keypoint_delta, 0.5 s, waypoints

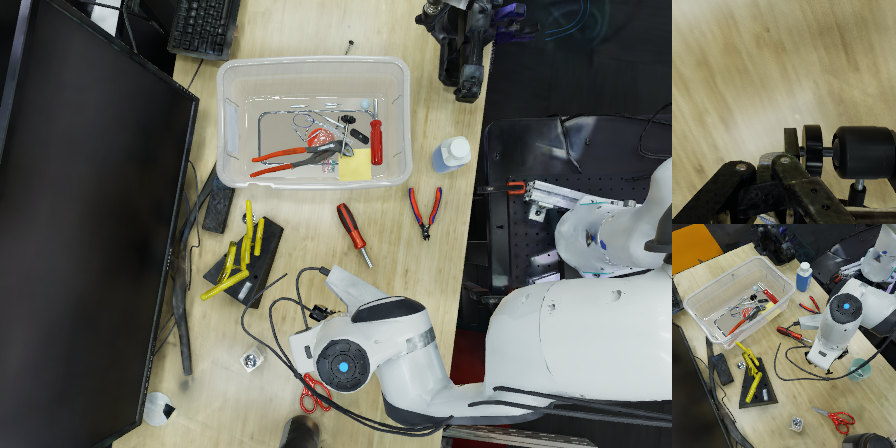R 10 915 -157, 0 100 0, 86 0 -51, 50. Camera 1029, -1 100 5, 100 1 0

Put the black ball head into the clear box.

R480416662532499474468499527
